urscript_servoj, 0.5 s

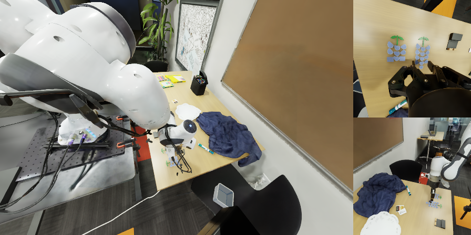R joints -60 55 26 -121 -37 158 -9, 442 -187 50, -4 22 -97, -2 97 23, 49. Camera 250 -507 754, 33 61 -73, 92 -37 10
servoj([-1.0488, 0.9630, 0.4512, -2.1123, -0.6454, 2.7660, -0.1596])
rq_move(111)

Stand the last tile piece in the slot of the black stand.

servoj([-0.6634, 0.8204, 0.3242, -2.2100, -0.8809, 2.6964, -0.0037])
rq_move(110)
